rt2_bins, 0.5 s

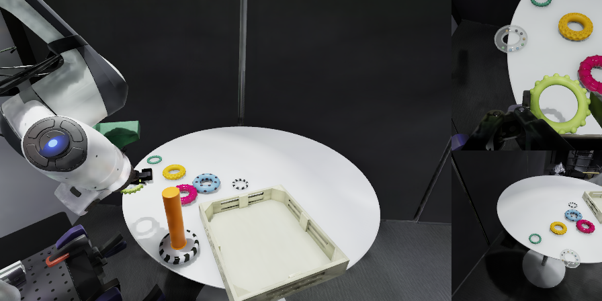R 346 45 161, 40 59 -70, 82 -57 -1, 64. Camera 185 -484 536, 60 63 -49, 72 -69 0

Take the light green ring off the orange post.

0 139 140 84 128 129 134 132
